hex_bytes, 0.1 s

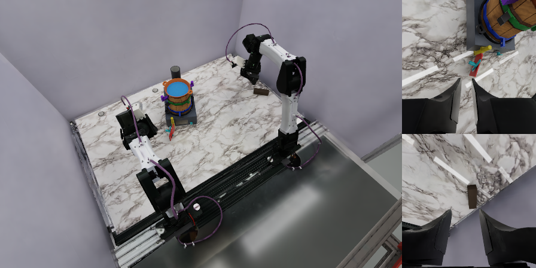R 294 805 880, -8 99 13, 20 -11 97, 54. L -222 789 529, 11 57 82, 91 -38 14, 19. Camera 940, 0 85 53, 100 0 0

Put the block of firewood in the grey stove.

7D582B85B8137E480A595800800800800800800C48
